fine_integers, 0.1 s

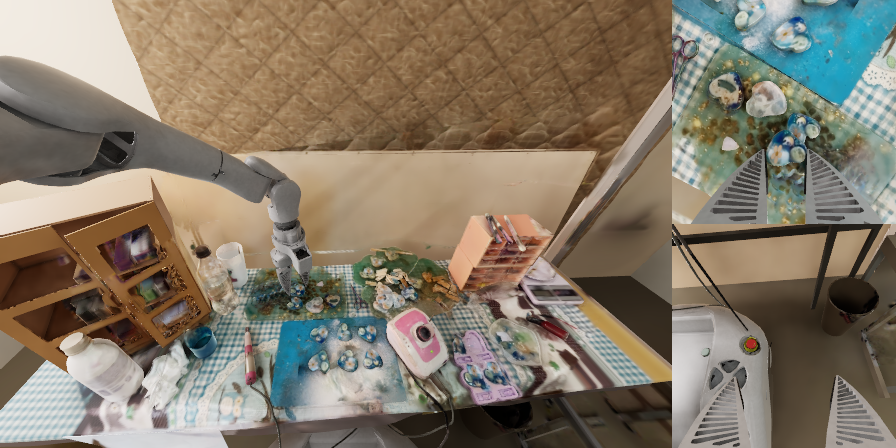R 25 -341 -198, 49 2 -87, -1 -100 -3, 119. L 524 151 39, 0 0 -100, -57 82 0, 47. Base. Camera 53 27 618, 81 0 -58, 0 -100 0
2550,-34065,-19761,-30143,316,-7966,11909,52440,15094,3948,9288,-29970,62,4731,0,0,0

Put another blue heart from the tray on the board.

2550,-34065,-19760,-30145,310,-7955,11909,49443,15121,4260,10280,-29571,4,4364,-14,22,-1
